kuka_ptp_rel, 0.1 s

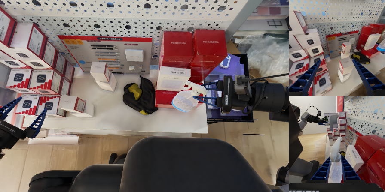R joints -5 -62 -17 -116 52 -75 29, 309 -157 334, 14 93 -33, 99 -15 1, 29. L joints 26 23 70 -122 -66 -81 -38, 243 421 321, 90 -36 -25, -37 -93 0, 101. Camera 145 21 838, 28 1 -96, 4 -100 0

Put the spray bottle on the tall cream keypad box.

R: PTP_REL {A1 -0.42, A2 -0.65, A3 -0.72, A4 2.57, A5 -0.61, A6 -1.61, A7 -1.21}
R: GRIP(9.5)
